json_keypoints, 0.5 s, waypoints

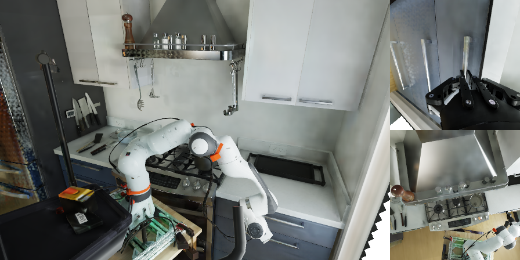R 480 -440 -76, 80 31 -50, 48 16 86, 13. Camera -502 -835 857, 69 62 -38, 67 -74 0
{"arm": {"points": [383.1, -477.7, -15.3, 471.7, -442.6, -90.1, 487.5, -437.2, -61.6]}}

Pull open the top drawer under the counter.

{"arm": {"points": [237.0, -536.3, -19.4, 329.9, -503.1, -88.4, 339.4, -499.8, -71.1]}}
